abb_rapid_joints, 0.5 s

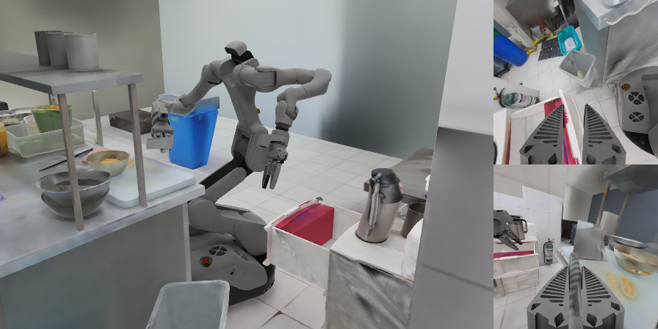R joints -55 -48 -34 -129 33 -25 33, 278 138 88, 21 94 -28, 97 -17 15, 29. L joints 159 -2 -67 -167 -36 55 -16, -39 509 -26, 43 29 -86, 5 -95 -30, 49. Base. Camera 840 1949 683, -45 -83 -34, -88 47 0
T_ROB_R: MoveAbsJ [-54.7,-47.9,-34.2,-128.9,32.9,-25.2,33.0], vmax, fine, tool0;
T_ROB_R: g_MoveTo 28.5;
T_ROB_L: MoveAbsJ [159.4,-1.7,-67.0,-166.9,-35.7,55.0,-15.8], vmax, fine, tool0;
T_ROB_L: g_MoveTo 48.6;
Set_base [0.0,0.0,0.0];

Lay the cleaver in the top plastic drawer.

T_ROB_R: MoveAbsJ [-43.4,-41.6,-45.9,-128.5,24.6,-31.4,37.8], vmax, fine, tool0;
T_ROB_R: g_MoveTo 0.0;
T_ROB_L: MoveAbsJ [160.6,1.1,-72.6,-166.7,-32.6,47.2,-27.4], vmax, fine, tool0;
T_ROB_L: g_MoveTo 50.4;
